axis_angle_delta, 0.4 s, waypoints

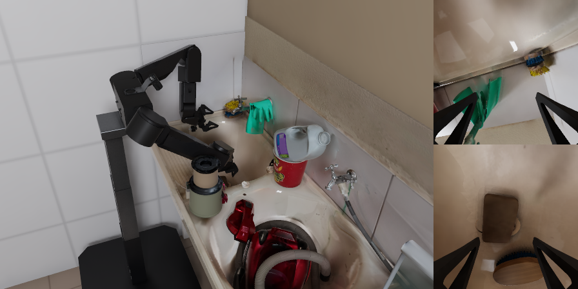R 439 48 63, 6 12 -99, 100 -7 6, 91. L 450 226 331, 94 0 -34, 10 95 29, 99. Camera -212 -1445 1393, 31 76 -56, 93 -38 0

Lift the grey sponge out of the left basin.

right position: -0.8 0.0 -2.7; rotation: 0.25 0.62 -0.74 5.7; gripper: 9.2
left position: -0.1 0.0 -0.2
